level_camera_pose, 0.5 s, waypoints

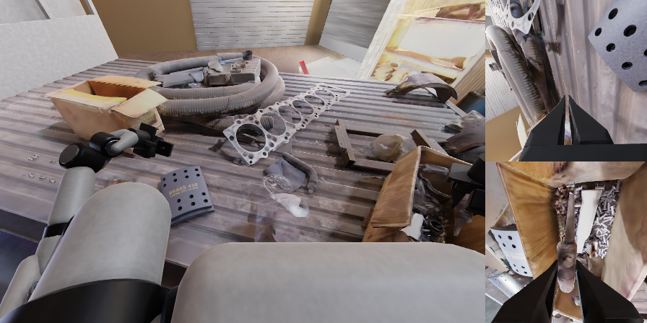R 522 349 192, 20 96 -20, -66 28 70, 28. L -283 391 468, 32 71 63, -32 71 -63, 5. Base. Camera 536, 0 72 70, 100 0 0
R630587298520596480434528570028 L429598367532571563468571437005 B500500500

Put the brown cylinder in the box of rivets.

R635612292520596480435528570000
